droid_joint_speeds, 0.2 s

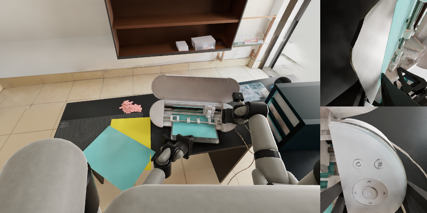R joints 3 9 8 -102 6 64 -4, 564 -282 75, 55 -4 -84, -10 -100 -1, 69. L joints 20 6 -26 -90 91 11 7, 474 -83 33, 72 -57 -38, 45 -3 89, 19. Torso joints 680. Base. Camera 66 58 687, 69 1 -73, 1 -100 -1

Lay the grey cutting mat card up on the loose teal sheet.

[0.00, 0.00, 0.00, 0.00, 0.00, 0.00, 0.00, 0.40, -0.01, -0.03, 0.02, 0.01, 0.05, 0.03, 0.02, 1.00, 0.000, 0.000, 0.000, 0.00]
